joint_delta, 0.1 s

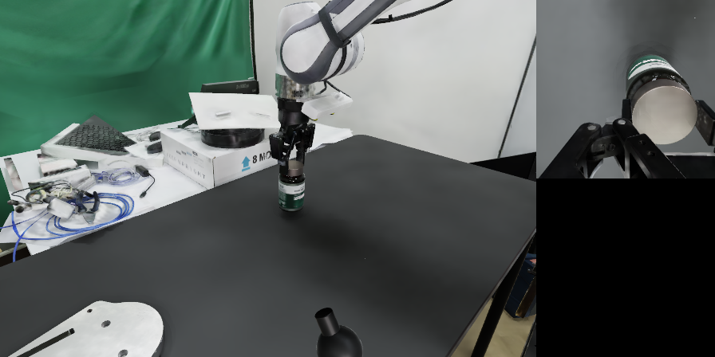R joints 4 34 0 -97 0 131 1, 677 49 132, 0 0 -100, -5 100 0, 54. Camera 198 621 463, 63 -64 -44, -72 -70 0

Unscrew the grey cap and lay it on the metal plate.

R504538500561499478505460
